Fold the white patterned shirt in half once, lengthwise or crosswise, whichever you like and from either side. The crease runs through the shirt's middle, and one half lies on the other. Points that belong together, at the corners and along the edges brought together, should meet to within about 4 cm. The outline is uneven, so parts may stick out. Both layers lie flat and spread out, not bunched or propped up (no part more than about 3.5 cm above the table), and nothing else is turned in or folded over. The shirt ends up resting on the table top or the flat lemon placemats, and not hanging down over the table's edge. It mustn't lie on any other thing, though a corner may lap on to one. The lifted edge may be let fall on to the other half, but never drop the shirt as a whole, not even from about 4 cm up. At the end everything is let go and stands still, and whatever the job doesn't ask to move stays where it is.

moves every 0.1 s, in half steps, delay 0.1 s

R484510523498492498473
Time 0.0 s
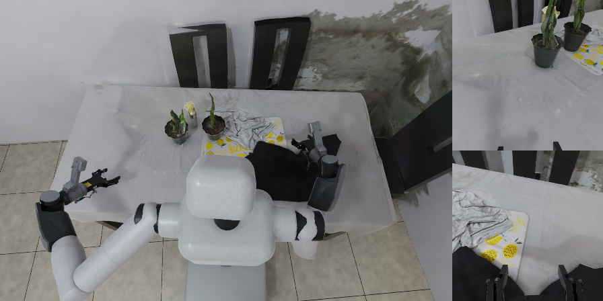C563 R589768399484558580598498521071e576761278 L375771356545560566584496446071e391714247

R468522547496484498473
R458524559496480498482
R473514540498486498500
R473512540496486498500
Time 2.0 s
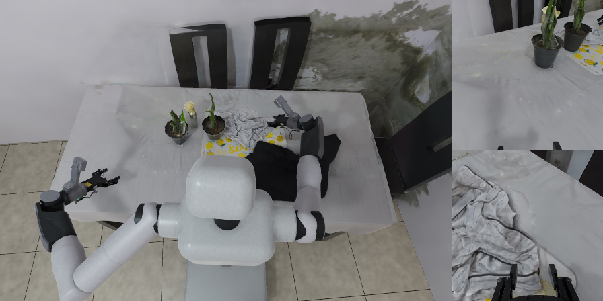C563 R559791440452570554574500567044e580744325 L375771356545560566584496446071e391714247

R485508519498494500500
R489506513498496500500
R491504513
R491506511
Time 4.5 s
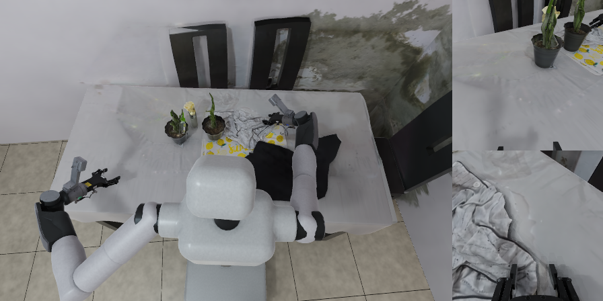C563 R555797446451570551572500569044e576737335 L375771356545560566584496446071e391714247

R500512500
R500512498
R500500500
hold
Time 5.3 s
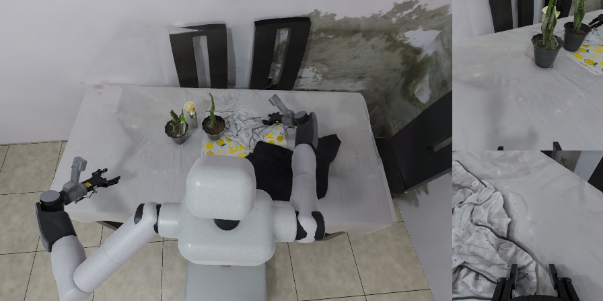C563 R555798447450570552572500569044e575736335 L375771356545560566584496446071e391714247

R500506500502500500460
R500508498500500500468
R500504500500500500488
R500502500500500500491
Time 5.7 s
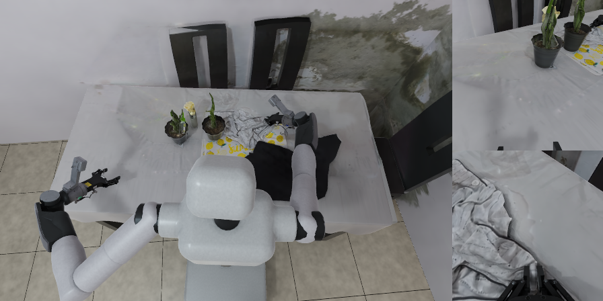C563 R555799447451570552572500569010e575736335 L375771356545560566584496446071e391714247

R500502500500500500491
R500502500500500500491
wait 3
R496464494509496511491
R491426489516492523491
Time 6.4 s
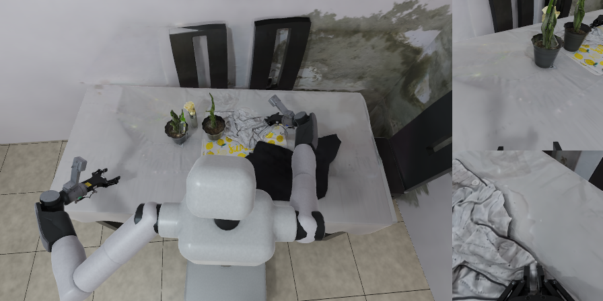C563 R554796446447567552571501570009e576737334 L375771356545560566584496446071e391714247

R494412476518484525491
R491414467518478521491
R484428453515474515491
R475438440513470511491
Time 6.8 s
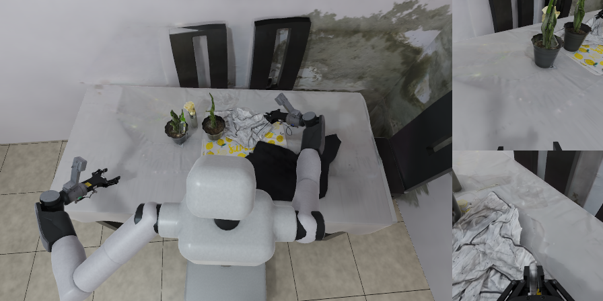C563 R550779439430552550559502581009e581741329 L375771356545560566584496446071e391714247

R471464434508468503491
R473482436506470496491e540498477
R478492450502476496491e543492481
R484512445499478488491
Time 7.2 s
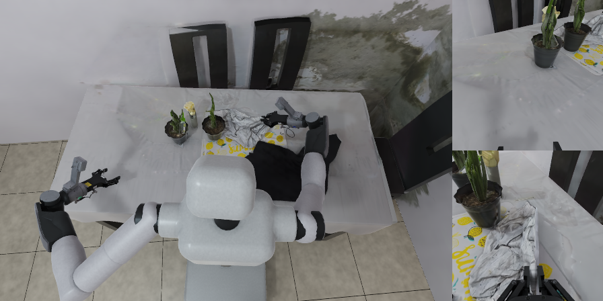C563 R544774427421549536541500591009e585742325 L375771356545560566584496446071e391714247

R475516440497478484491
R476514448497480486491
R476520446495484486491e534492477
R473526440495488484492e544492471
